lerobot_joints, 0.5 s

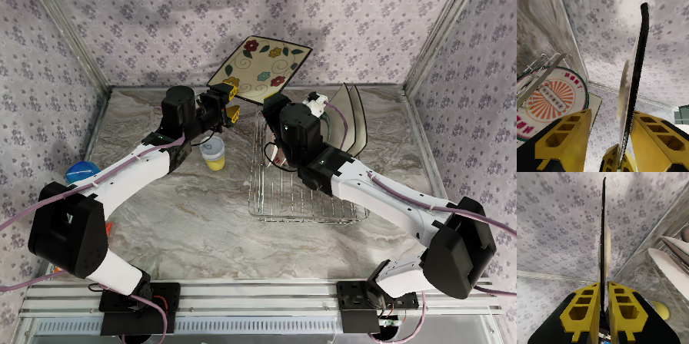R joints 44 85 65 10 29 76, 390 -38 320, 95 25 -16, -6 -35 -93, 7. L joints -26 91 63 16 15 -101, 438 57 274, 75 -63 -21, 31 5 95, 43. Camera -111 -4 852, 50 0 -87, -1 -100 -1
{"right_j1.pos": 43.7, "right_j2.pos": 85.1, "right_j3.pos": 65.3, "right_j4.pos": 9.5, "right_j5.pos": 28.6, "right_j6.pos": 75.7, "right_grip.pos": 8, "left_j1.pos": -26.0, "left_j2.pos": 90.7, "left_j3.pos": 63.0, "left_j4.pos": 16.0, "left_j5.pos": 15.5, "left_j6.pos": -100.5, "left_grip.pos": 46}

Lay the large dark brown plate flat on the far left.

{"right_j1.pos": 43.7, "right_j2.pos": 85.1, "right_j3.pos": 65.3, "right_j4.pos": 9.5, "right_j5.pos": 28.6, "right_j6.pos": 75.7, "right_grip.pos": 0, "left_j1.pos": -26.1, "left_j2.pos": 92.0, "left_j3.pos": 65.6, "left_j4.pos": 17.7, "left_j5.pos": 15.0, "left_j6.pos": -100.7, "left_grip.pos": 40}
